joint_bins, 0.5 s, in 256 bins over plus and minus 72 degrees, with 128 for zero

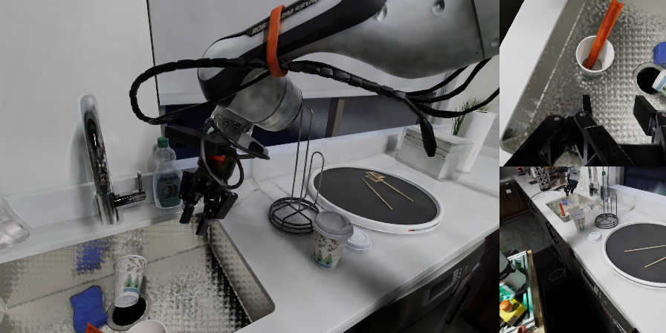R joints 50 38 -21 -82 46 113 74, 536 502 152, -24 44 -86, 88 47 -1, 45. Camera 135 556 462, 84 -36 -41, -37 -93 4

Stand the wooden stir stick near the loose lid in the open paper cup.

124 106 123 115 112 109 109 91
